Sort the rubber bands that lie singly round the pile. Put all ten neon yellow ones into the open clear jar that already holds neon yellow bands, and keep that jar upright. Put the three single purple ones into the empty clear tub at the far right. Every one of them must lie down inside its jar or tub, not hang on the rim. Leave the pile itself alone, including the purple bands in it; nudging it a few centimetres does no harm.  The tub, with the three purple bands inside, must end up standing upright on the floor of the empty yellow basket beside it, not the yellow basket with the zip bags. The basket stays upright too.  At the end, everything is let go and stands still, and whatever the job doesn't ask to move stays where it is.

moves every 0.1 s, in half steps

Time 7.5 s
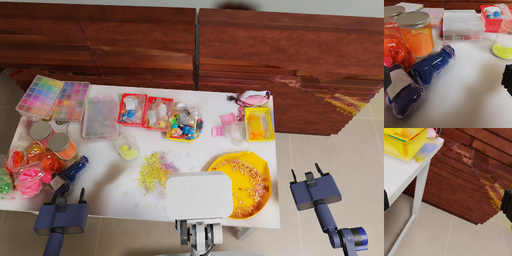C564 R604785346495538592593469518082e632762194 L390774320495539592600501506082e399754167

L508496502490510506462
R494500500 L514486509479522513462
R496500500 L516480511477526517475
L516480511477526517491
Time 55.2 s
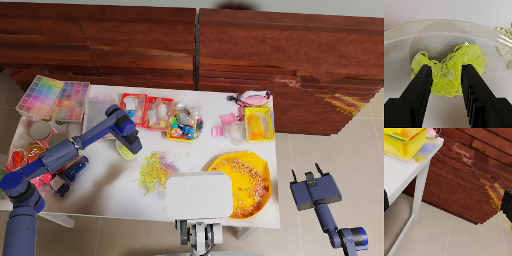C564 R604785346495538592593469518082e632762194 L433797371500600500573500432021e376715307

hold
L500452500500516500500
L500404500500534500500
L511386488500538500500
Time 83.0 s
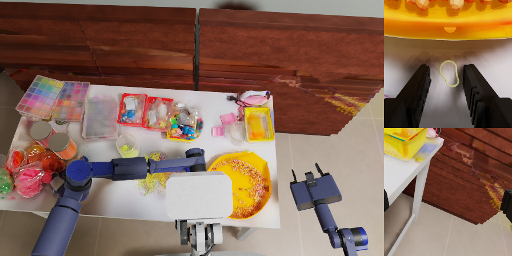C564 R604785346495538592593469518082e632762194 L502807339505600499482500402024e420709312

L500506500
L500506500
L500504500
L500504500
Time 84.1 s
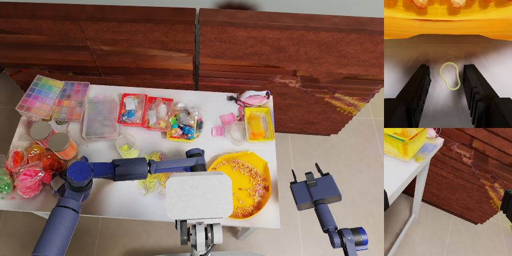C564 R604785346495538592593469518082e632762194 L502808339505600499482500402024e421709312

hold
L500498500500500500476
L500498500500500500476
L490454506500500500488
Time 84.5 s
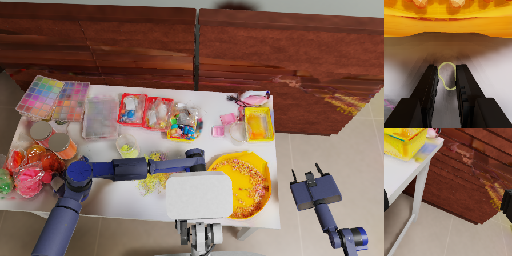C564 R604785346495538592593469518082e632762194 L502807338505600498482499402013e420708312

L480408509500500500488
L485434511502500500488
L494482506
hold
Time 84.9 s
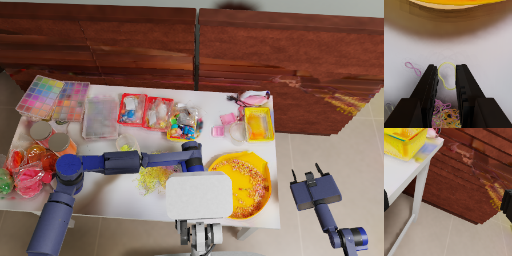C564 R604785346495538592593469518082e632762194 L499796341505600500482500402013e414703315

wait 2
L487494511e488502501
L448480542e456506502
L396464575498500498490e414510502
L347452599e382514497
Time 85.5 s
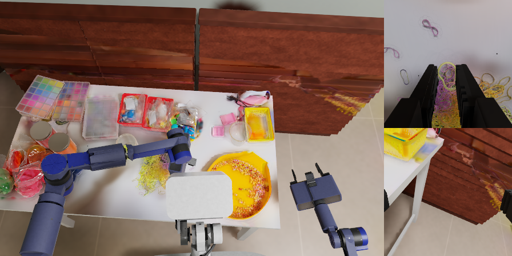C564 R604785346495538592593469518082e632762194 L488792348505600499481500402013e406704315

L309444605e365516486
L291444592e363514476
L296450573e375512468
L328460548500496502490e401508467
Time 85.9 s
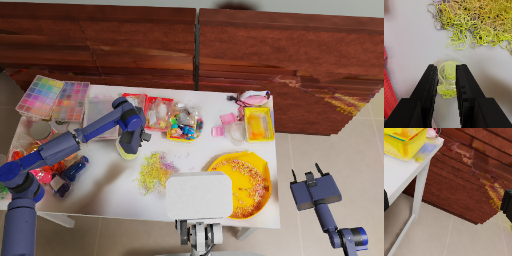C564 R604785346495538592593469518082e632762194 L447780368505600498481499402013e379707311

L391474523e439504477
L456490508e474502491
L492498502
hold
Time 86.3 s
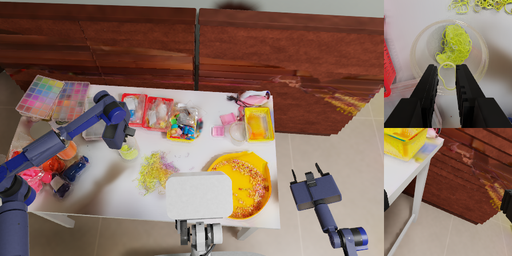C564 R604785346495538592593469518082e632762194 L433777371504600498483499402013e371708308

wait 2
L502540502e506524494
L502616500e519566483
L500634494e521574477
L500572490e511538486
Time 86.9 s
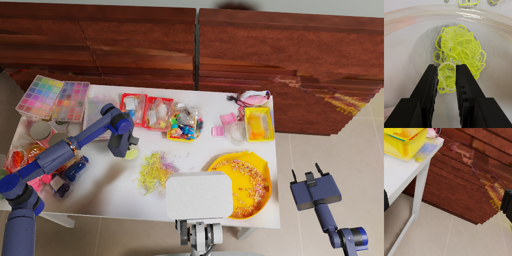C564 R604785346495538592593469518082e632762194 L433797370504600498482498402013e374717305

L502516496
hold
hold
hold
L500500500500500500514
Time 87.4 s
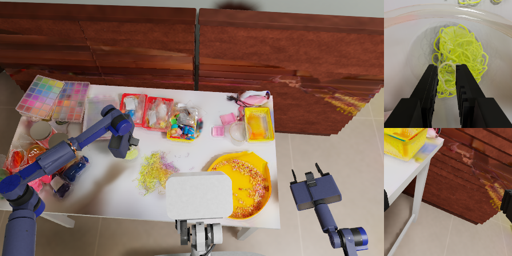C564 R604785346495538592593469518082e632762194 L433798370504600498482498402013e374718305

L500498500500500500512
L500498500500500500507
hold
L500452500
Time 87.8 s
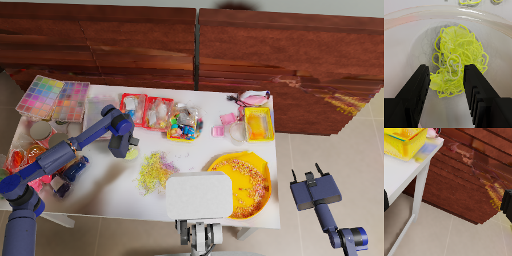C564 R604785346495538592593469518082e632762194 L433796370504600498482499402025e374717305

L500404500
L484388491502500500510
L471392477502500500510
L450412456500500500520
